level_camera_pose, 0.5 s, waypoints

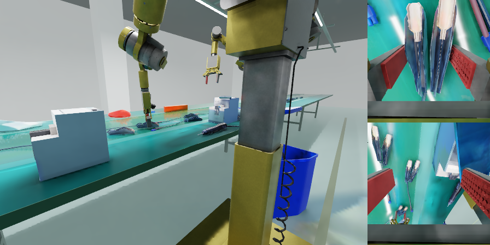R 209 -35 1200, -9 96 -26, 80 -8 -59, 82. L -218 210 934, 0 98 22, 34 20 -92, 56. Camera 239, 0 22 98, 100 0 0
R552491550491596474580492441082 L446553484500598522534520408056

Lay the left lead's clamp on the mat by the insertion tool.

R553492550491596474580491441083 L458530478499598522538520410029
